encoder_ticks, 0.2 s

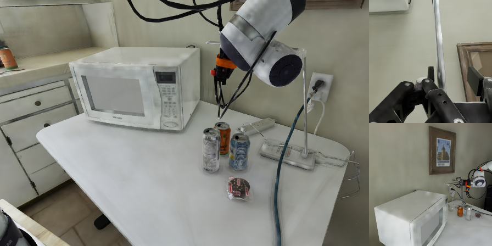R joints -29 27 -3 -101 110 109 -39, 750 -224 399, 86 51 3, 1 -7 100, 48. Camera 6 -422 513, 75 44 -50, 48 -88 -5
1714,2355,2008,904,3299,3285,1604,48

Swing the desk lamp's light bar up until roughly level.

1694,2339,1992,867,3280,3253,1594,88
